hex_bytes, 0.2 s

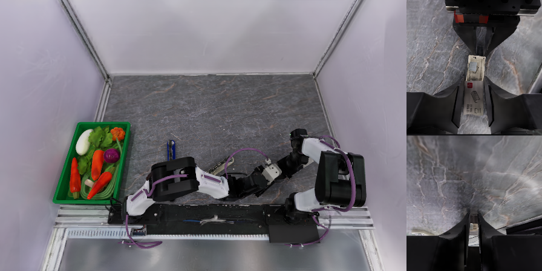R 291 942 318, -12 99 -8, 50 -1 -87, 12. L 233 932 297, 73 51 46, 53 0 -85, 31. Camera 954, -2 87 48, 100 2 0

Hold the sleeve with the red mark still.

7EB7DB800815801806DE5800800800800800800A17
